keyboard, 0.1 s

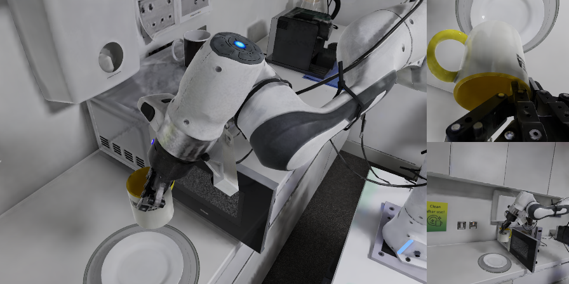R -116 471 382, -44 90 0, 2 1 -100, 9. Camera 745, 1 65 76, 100 -2 0

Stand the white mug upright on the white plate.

> a3 f14 s4 x8
